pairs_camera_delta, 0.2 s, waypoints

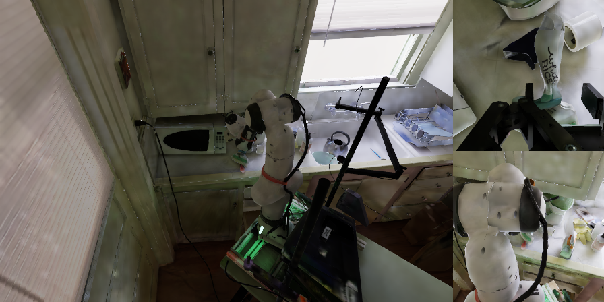R 118 -44 1605, 26 37 89, 84 36 -40, 58. Camera 1197, 0 -73 -69

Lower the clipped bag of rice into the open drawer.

position x=+10 y=-5 z=+24 rotation rx=+0.1 ry=-0.5 rz=-0.4 grip=+1
